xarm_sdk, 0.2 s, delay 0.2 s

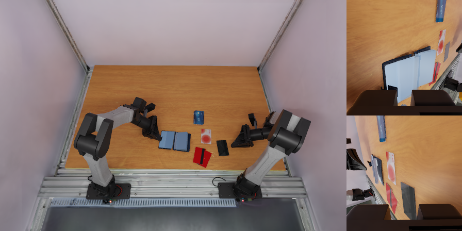R 206 -303 40, 7 85 -52, -6 -51 -86, 8. L 242 75 45, -12 -72 -68, -9 -67 73, 0. Camera -141 14 947, 50 -1 -86, -1 -100 1
right.set_servo_cartesian([206.3, -302.6, 39.9, -121.0, 1.1, -5.3])
right.set_gripper_position(91)
left.set_servo_cartesian([242.0, 75.4, 44.8, 132.9, 0.8, -8.7])
left.set_gripper_position(0)

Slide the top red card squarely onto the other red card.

right.set_servo_cartesian([210.7, -297.5, 53.9, -120.5, 0.4, -6.2])
right.set_gripper_position(118)
left.set_servo_cartesian([242.0, 75.1, 45.2, 132.8, 0.8, -8.7])
